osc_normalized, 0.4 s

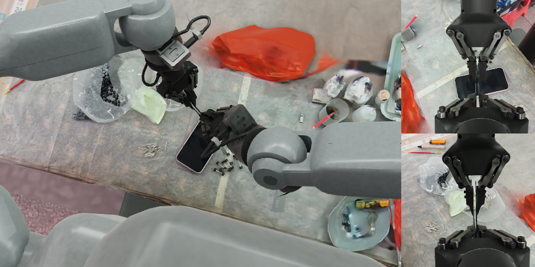R 337 51 155, 30 51 -81, 86 -51 0, 6. L 352 77 162, -21 -35 -91, -86 50 0, 8. Camera 112 -6 1099, 19 5 -98, 26 -97 0

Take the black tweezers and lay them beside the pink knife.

[-0.015, -0.014, 0.023, 0.000, 0.000, 0.000, 0.44, 0.005, 0.000, 0.004, -0.004, -0.002, 0.005, 1.00]
